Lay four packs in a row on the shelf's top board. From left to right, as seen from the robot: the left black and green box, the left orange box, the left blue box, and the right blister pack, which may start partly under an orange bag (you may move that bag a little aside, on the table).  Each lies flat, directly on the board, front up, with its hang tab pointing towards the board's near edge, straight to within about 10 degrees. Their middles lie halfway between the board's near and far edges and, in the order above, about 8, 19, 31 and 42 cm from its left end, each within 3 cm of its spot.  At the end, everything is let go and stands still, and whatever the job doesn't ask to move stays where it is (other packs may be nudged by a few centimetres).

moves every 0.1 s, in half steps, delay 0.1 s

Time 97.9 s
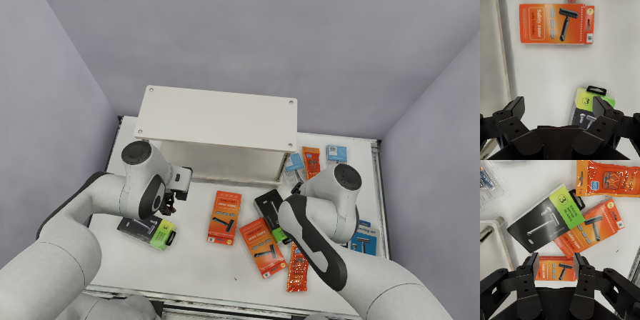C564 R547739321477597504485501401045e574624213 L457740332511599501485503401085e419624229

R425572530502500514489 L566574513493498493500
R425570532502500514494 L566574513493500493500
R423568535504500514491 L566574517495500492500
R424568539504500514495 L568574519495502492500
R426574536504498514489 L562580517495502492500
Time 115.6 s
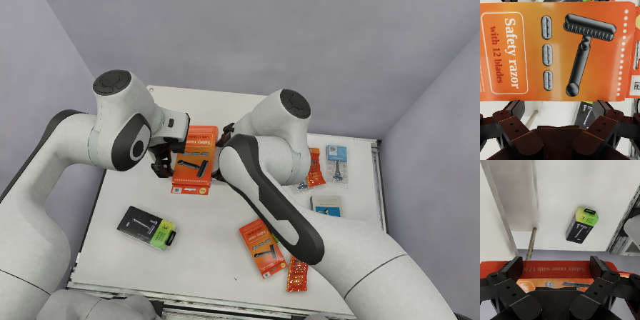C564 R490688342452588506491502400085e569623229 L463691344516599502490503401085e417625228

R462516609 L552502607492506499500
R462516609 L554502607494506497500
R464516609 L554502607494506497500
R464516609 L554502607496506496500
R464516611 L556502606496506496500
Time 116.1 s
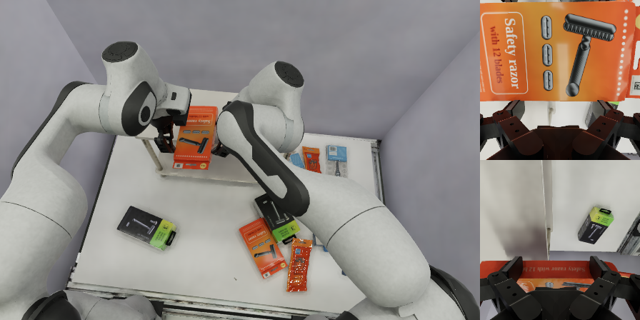C564 R490690360453588505491501400085e565626246 L462692362516599500490502401085e422623246

R464516609 L556502606496506496500
R462516609 L556504606496506496500
R463522605 L556510602494506497500
R463528601 L555516598494506497500
R465544582 L557532580494506497500
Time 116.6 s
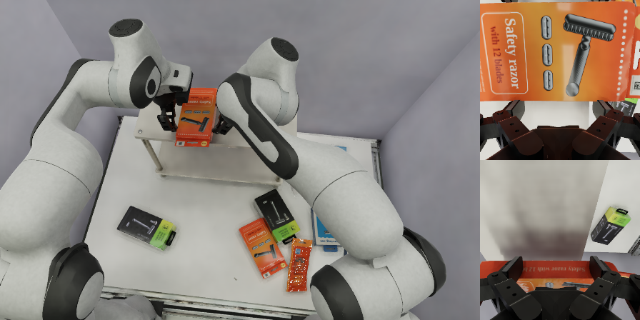C564 R489692378453588505491501400085e561632262 L462694380516599500490502401085e425626262

R467556566 L559544564496506496500
R468552542 L561542540496506496500
R469542526 L561534523498506496500
R468530516 L562524515498506496500
R467522512 L561518509500506496500
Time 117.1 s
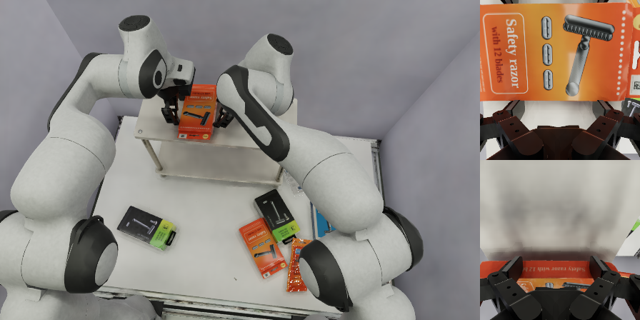C564 R489701387454588503491499400085e559638271 L462702389515599498490500400085e428629272

R469514510 L557512510499506494500
R473510509 L555508510501506494500
R485510510 L542508513501506494500
R497508510 L532508515501506494500
R499510510 L530508515499506494500
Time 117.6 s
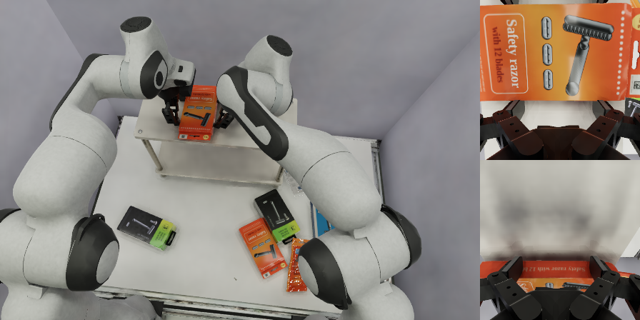C564 R490702387454589503492499400085e558638272 L462703389515599498490499401085e428629273

R505510509 L522510516499504494500
R511510509 L514510517500504496500
R515508508 L508510519500504496500
R517508508 L504512520
R521508508 L500512520
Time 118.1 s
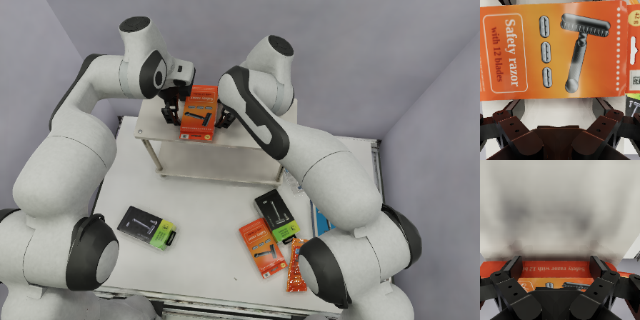C564 R490703388454589503493499400085e559638272 L462703389515599498489500401085e428629273

R525508505 L494512523
R529510505 L491512523
R527510503 L492514523
R522510500 L494514521
R518510498 L500514520
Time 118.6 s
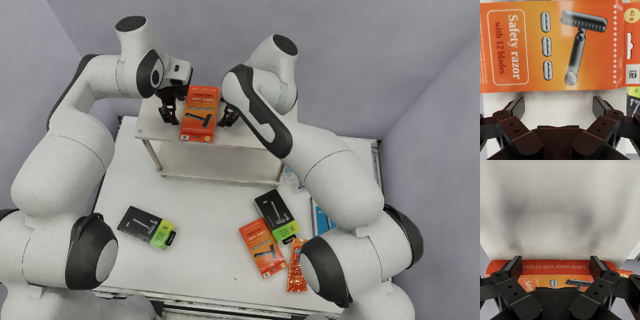C564 R493703389453588504493500400085e559638273 L460703390516599498488500401085e427629273

R514510496 L502514520
R514510496 L504514520
R514510496 L504514520
R512508497 L504512520
R509504495 L502506516
R506500495 L501502512
